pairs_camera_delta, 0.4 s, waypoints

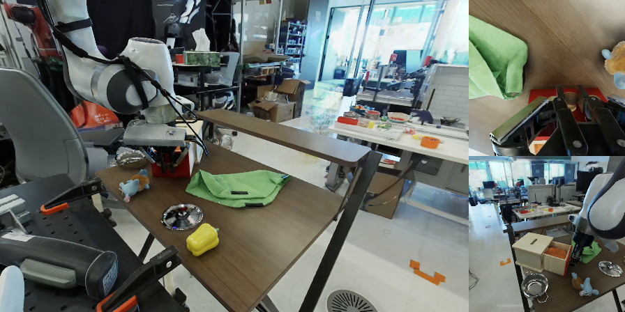R -192 37 697, -3 81 59, -100 -2 -3, 23. Camera 372, 3 -91 -41

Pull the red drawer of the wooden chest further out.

position x=-1 y=-1 z=+0 rotation rx=+0.0 ry=+0.1 rz=+0.1 grip=-19
